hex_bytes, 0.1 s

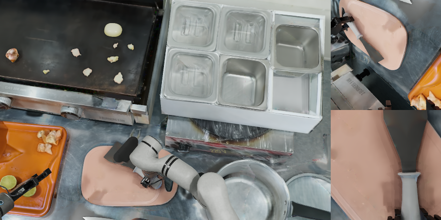R -47 1302 325, 0 100 0, 61 0 79, 37. L -398 1172 306, 43 58 69, -75 66 -9, 63. Camera 1329, 0 91 42, 100 0 0

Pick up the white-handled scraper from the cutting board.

800800800800800800FFF800800800804801A9E000
